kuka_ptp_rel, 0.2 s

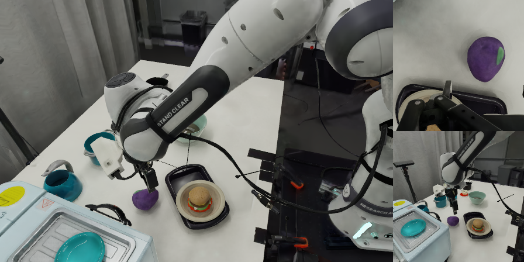R joints 25 29 -18 -110 13 136 130, 612 95 130, -3 0 -100, 77 -63 -3, 88. Camera 327 517 751, 21 -73 -65, -96 -28 0

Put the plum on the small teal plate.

PTP_REL {A1 -0.12, A2 1.30, A3 0.13, A4 0.00, A5 0.80, A6 1.24, A7 -0.26}
GRIP(87.5)
